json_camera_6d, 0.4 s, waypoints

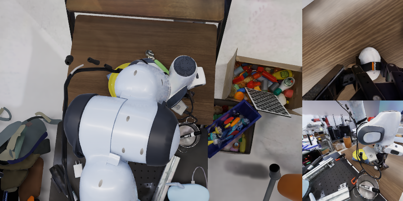R 107 -37 1185, 1 20 98, -82 -56 13, 32. Camera 1169, -1 -20 -98
{"arm": {"position": [0.107, -0.037, 1.185], "rotation": [-0.571, 0.805, -0.159, -0.821, -0.557, 0.125], "gripper": 0.032}}

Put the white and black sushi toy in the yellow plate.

{"arm": {"position": [0.104, -0.042, 1.158], "rotation": [-0.571, 0.805, -0.160, -0.821, -0.557, 0.125], "gripper": 0.000}}
